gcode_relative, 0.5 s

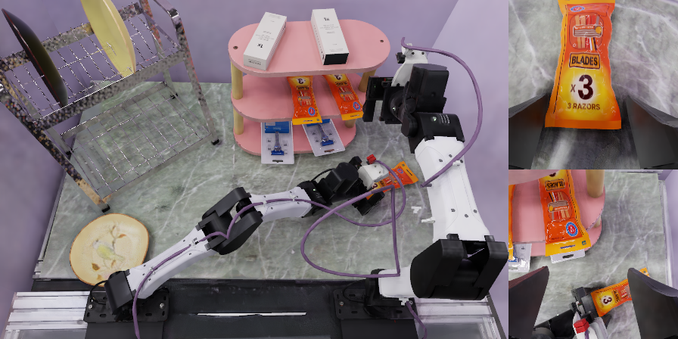R 402 -321 300, 86 0 -52, 1 -100 0, 87. L 324 -350 22, 36 -87 -32, -92 -39 0, 86. Camera -176 11 958, 52 -2 -85, -2 -100 1

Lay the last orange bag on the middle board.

T1 G91 G1 X0.0 Y0.0 Z0.0 A0.0 B0.0 C0.0 S87.1
T2 G91 G1 X-0.1 Y-0.2 Z-6.9 A-0.5 B-0.2 C0.0 S46.9
